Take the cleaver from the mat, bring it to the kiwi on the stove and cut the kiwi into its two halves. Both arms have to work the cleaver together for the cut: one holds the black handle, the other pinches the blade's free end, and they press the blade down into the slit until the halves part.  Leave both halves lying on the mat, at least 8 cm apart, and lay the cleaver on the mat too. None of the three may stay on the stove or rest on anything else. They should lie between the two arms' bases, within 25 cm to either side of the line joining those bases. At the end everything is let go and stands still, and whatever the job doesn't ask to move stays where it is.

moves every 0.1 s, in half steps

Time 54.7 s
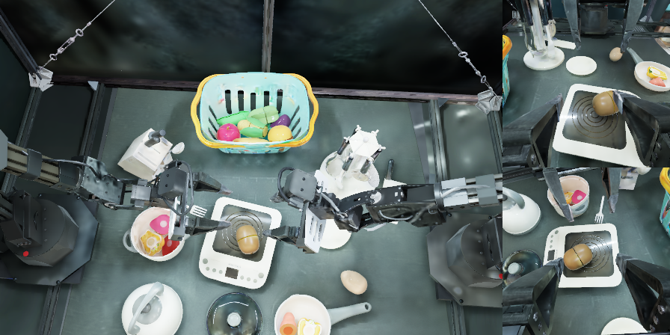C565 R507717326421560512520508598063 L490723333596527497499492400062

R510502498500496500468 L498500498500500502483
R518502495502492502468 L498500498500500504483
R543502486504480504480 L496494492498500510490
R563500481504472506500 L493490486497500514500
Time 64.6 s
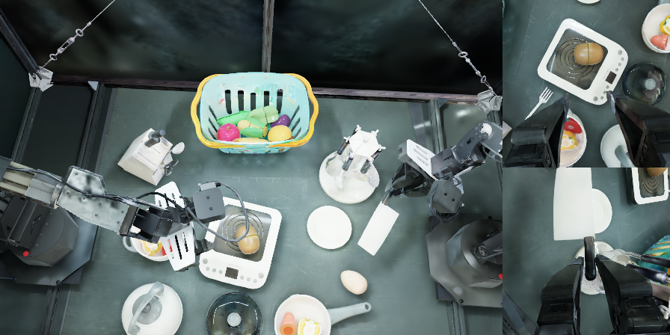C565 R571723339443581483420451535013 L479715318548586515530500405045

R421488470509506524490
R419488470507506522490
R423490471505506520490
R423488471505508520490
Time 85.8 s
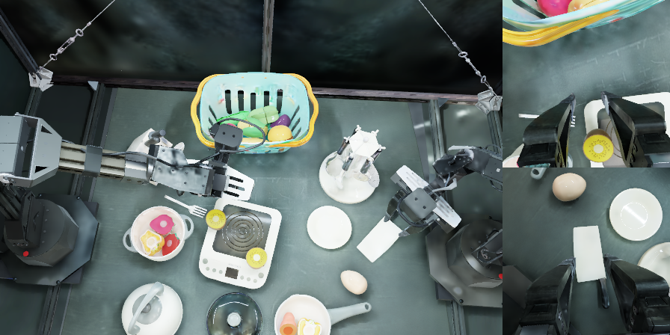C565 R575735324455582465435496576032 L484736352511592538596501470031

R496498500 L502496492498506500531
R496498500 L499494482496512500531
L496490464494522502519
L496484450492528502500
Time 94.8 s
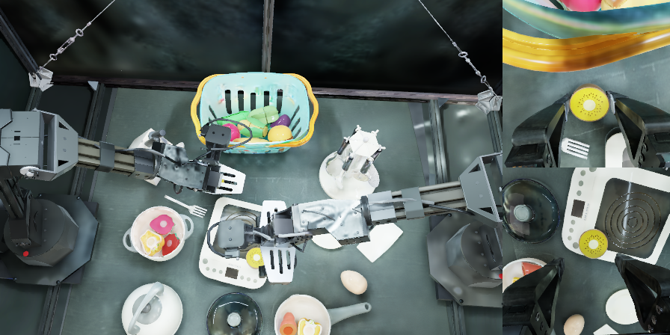C565 R505730308474596497495502600060 L478751359508593537598500479044

hold
hold
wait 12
R498510502 L502500498500500500515
R496520502 L500500500500500498515
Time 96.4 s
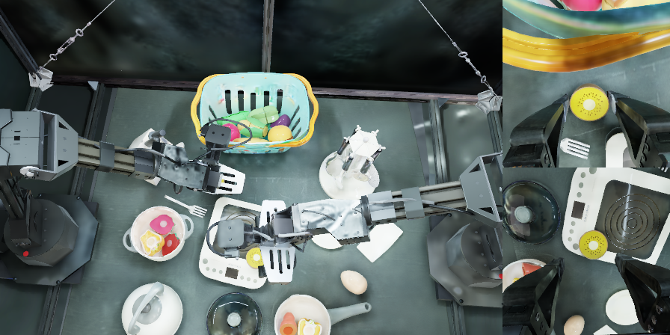C565 R504730308473596497495502600060 L478751359508593537598500479052

R490536504 L500486494500500500512
R488556509 L500470490
R490562510 L497446480
R494556510500502496500 L501432476
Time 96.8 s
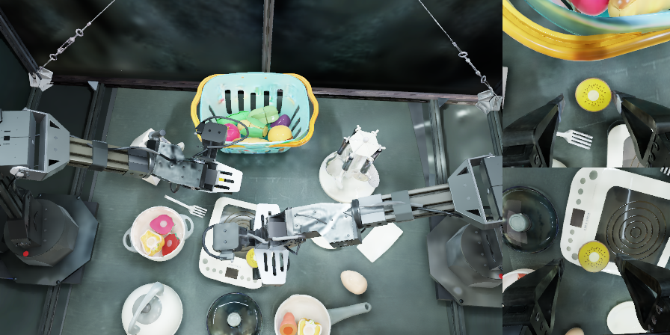C565 R501735308471596497495502600060 L476746358506593537598501481059

R500544508 L505436476
R504538506 L503442480
R506534506500500494500 L503450484
R508532506500500494500 L505456486
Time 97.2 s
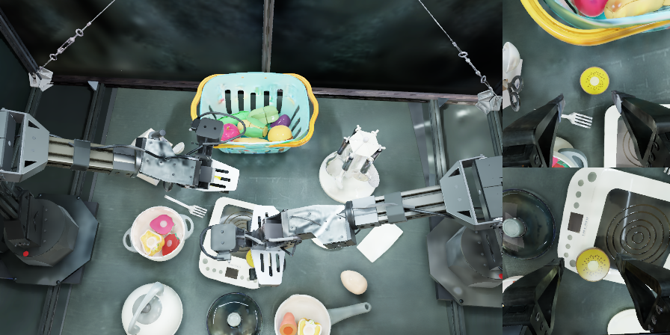C565 R500739309471596497496502600060 L475737355506593537598501481059

R508528506500500494500 L506464490
R508526506 L508468490
R508522506 L510470490502504496500
R508522504 L510480492502504496500
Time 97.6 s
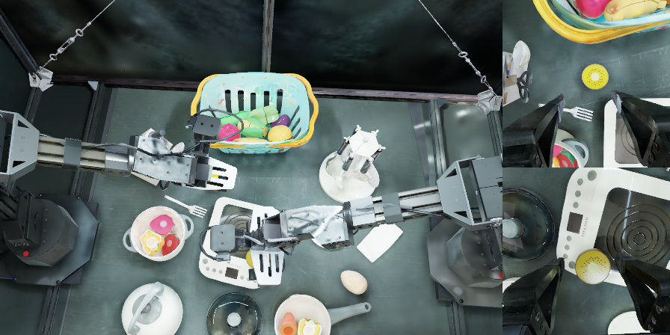C565 R500740309472596496496502600060 L474733354506593537598501481059

R508520506 L510480492
R508520506 L508478494
R508522504 L508476492
R508522506 L510478492
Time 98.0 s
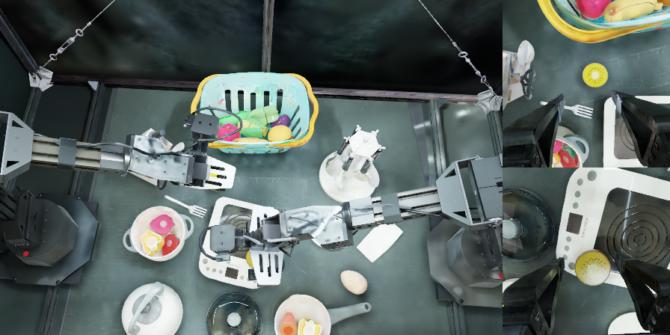C565 R500740309472596496496502600060 L473731354507593537598500481059

R510520504 L512484491
R510518504 L512490493
R510520504 L512490495
R510518504 L512492493
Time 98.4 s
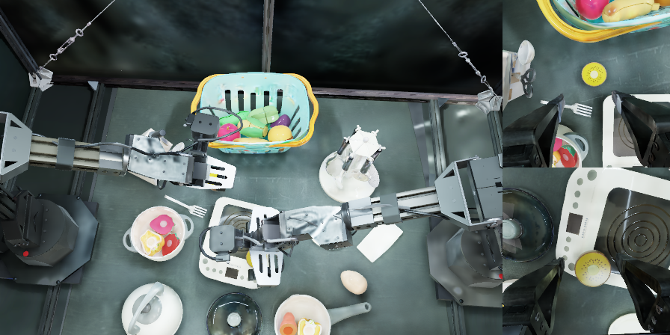C565 R500741309472596496496502600060 L474730353507593537598500481059

R510514506 L508494496
R506510504 L506496498
R504506502 L504498500
R502504498
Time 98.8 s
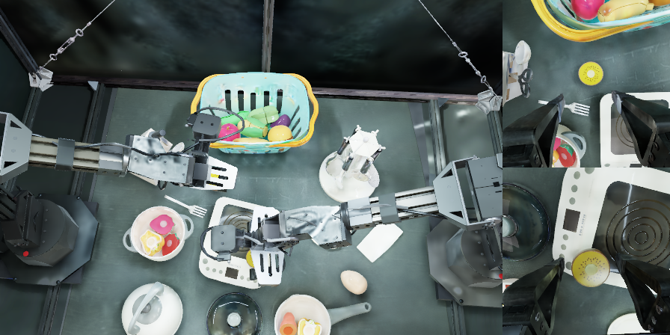C565 R501743310473596496496503600060 L475729353508592537598499480059

hold
hold
hold
hold
R500500500500500500470
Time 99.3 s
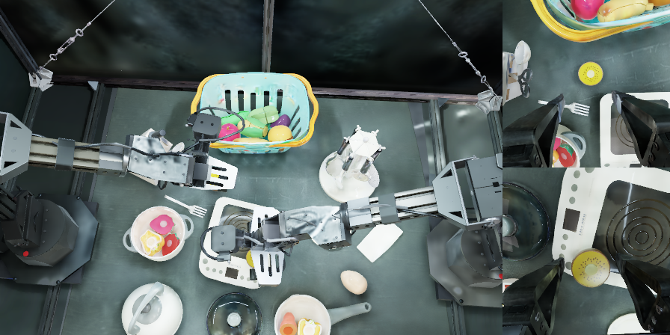C565 R501743310474596496496503600055 L475729353508592537598499480059

R500500500500500500470
R500498500500500500481
R500500498500500500490
R500498502500500500491
R500500500500500500491
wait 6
R504490500
R506480500
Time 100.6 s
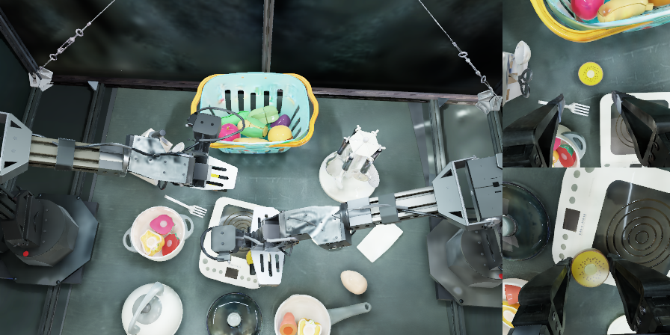C565 R501743310474597496496503600040 L475729353508592537598499480059

R518466499
R524450499
R546454498
R568470495
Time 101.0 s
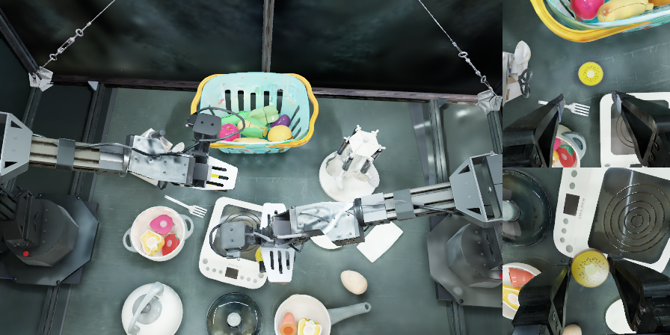C565 R507738310475597497496502600040 L475730353508592537598500480059

R552482494
R554494494
R564500491
R559516487
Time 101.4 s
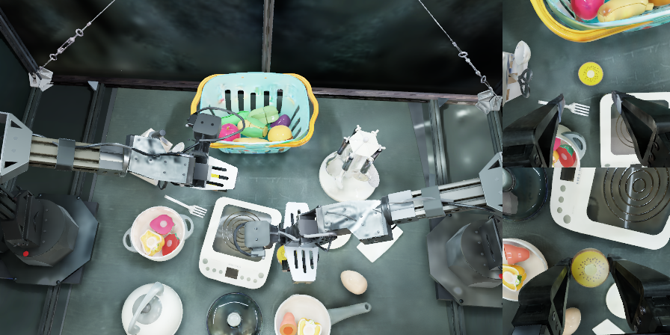C565 R518738310475597497496503600040 L475729353508592537598500480059

R545532488
R526528489
R514526491
R508526492
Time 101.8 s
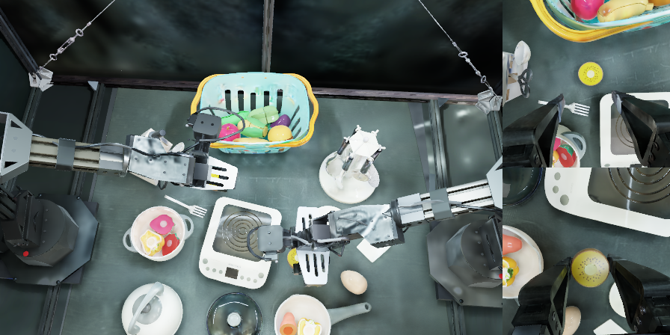C565 R523743310474596497496503600040 L475729353508592537598500480059

R506530492
R508532492
R506526492
R506522494
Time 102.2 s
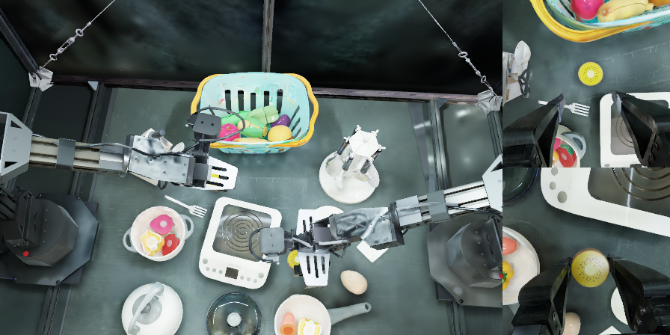C565 R523747309473596497496503600040 L475729353508592537598500480059

R504522492
R504524492
R504522492
R504518492
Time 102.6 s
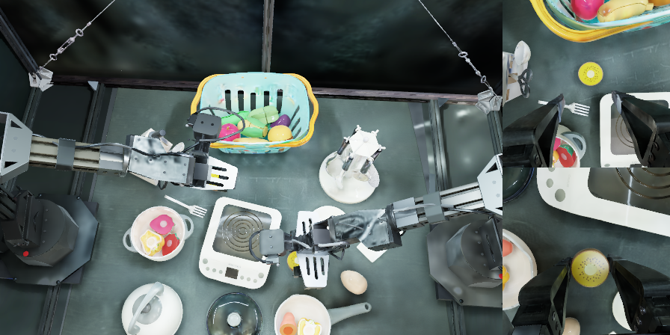C565 R523749309473596497496502600040 L475729353508592537598500480059

R504518494
R506514492
R504510492
R504508494
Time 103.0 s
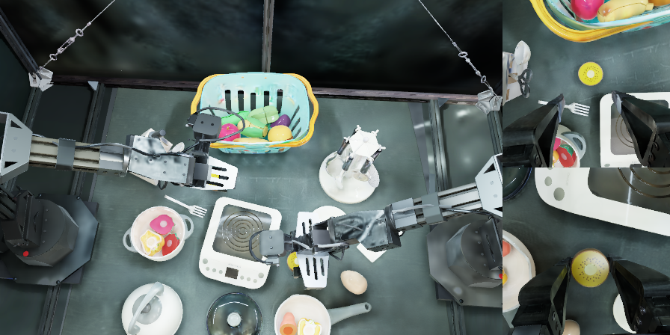C565 R523750309473596497496502600040 L475729353508592537598500480059

R504508494
R504508492
R504508494
R504506494
R502504496
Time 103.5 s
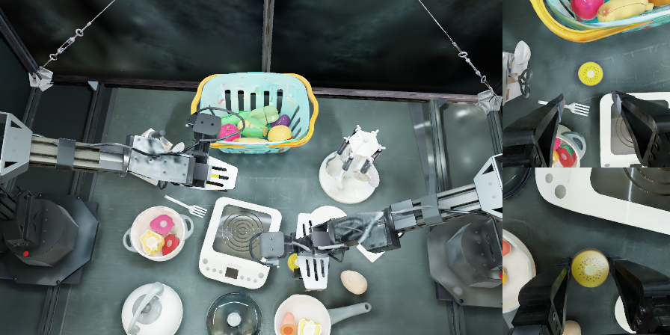C565 R523751309473596497496503600040 L475729353508592537598500480059

hold
R500500498500500500519
R500500500500500500519
R500500500500500500514
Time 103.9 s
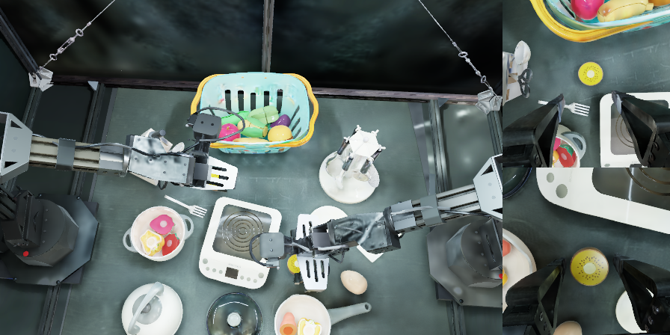C565 R523751309474596497496503600057 L475729353508592537598500480059

hold
hold
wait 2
R500488500
R502478502
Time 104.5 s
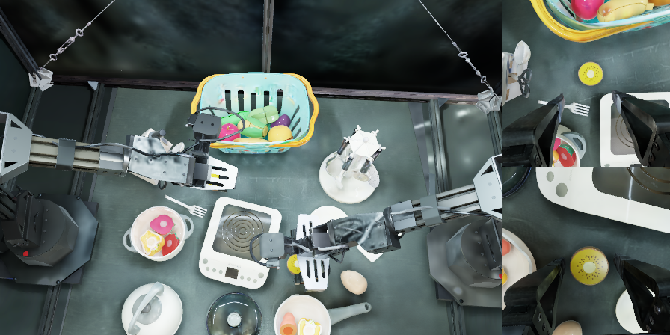C565 R524751309474597497496502600058 L475729353508592537598500480059

R504454502
R504430502
R500420500
R496418498
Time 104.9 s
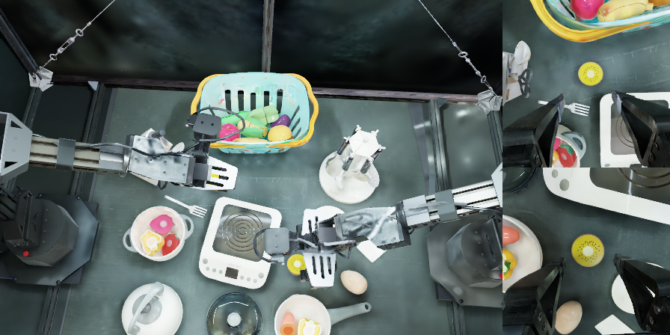C565 R526743309476597497497502600058 L475729353508592537598500480059

R494430498
R492438500
R490452500
R490462498
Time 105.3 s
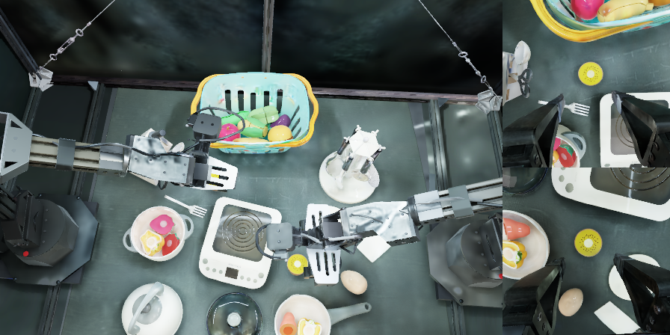C565 R527736309476597497496502600058 L475729353508592537598500480059

R490474500
R490478498
R490482500
R490482498
R488482499
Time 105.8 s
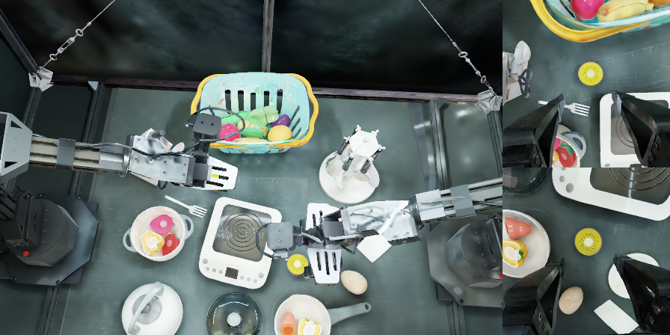C565 R527735309476597497496502600058 L475729353508592537598500480059

R490482500
R490484498
R496492500
hold
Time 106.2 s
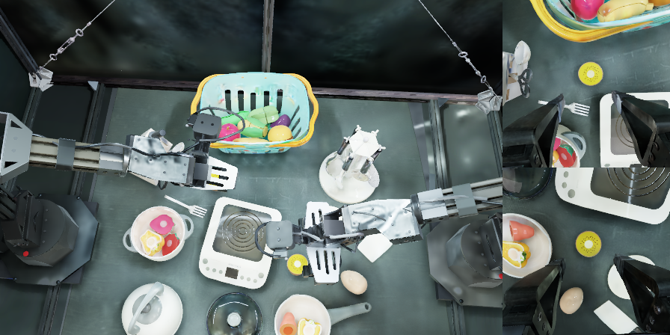C565 R526733309474596497496502600058 L475729353508592537598500480059

hold
hold
hold
hold
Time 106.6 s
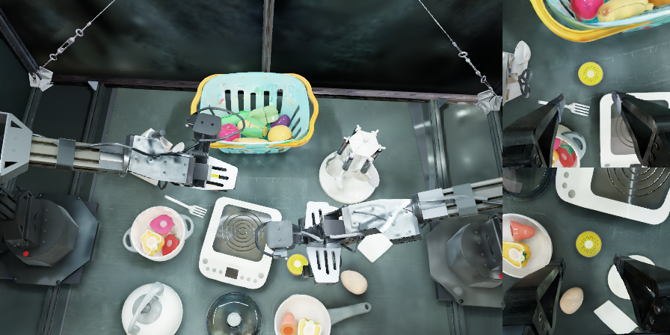C565 R526733309474596496496503600058 L475729353508592537598500480059

hold
hold
hold
hold
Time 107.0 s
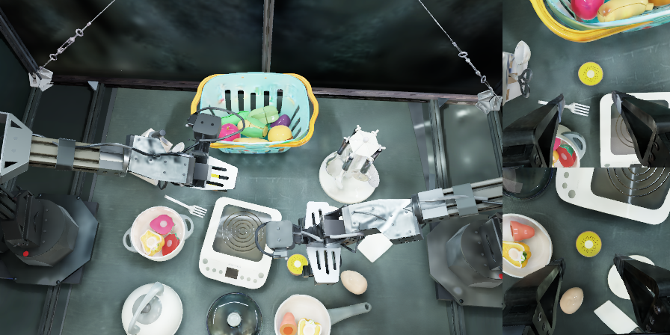C565 R526733309474596496496503600058 L475729353508592537598500480059

hold
hold
hold
hold
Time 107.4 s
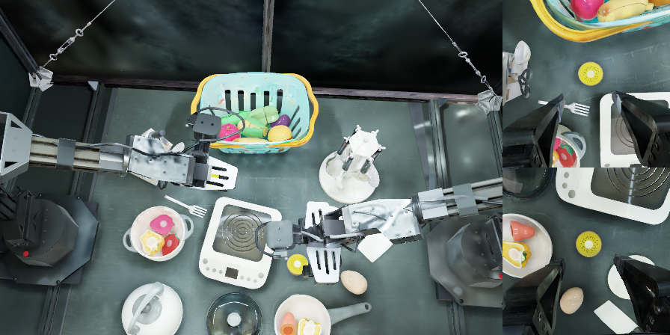C565 R526733309474596496496503600058 L475729353508592537598500480059

done
